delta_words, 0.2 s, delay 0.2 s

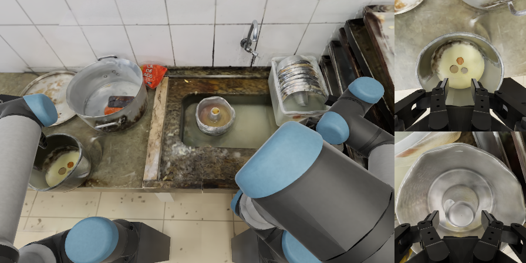R 425 753 373, -1 100 0, 89 1 -45, 65. L -548 657 324, 0 100 1, 99 0 -17, 36. Camera 885, -2 88 48, 100 2 0

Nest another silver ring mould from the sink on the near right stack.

R left 31 up 71 away 20 open 1 L right 0 open 1
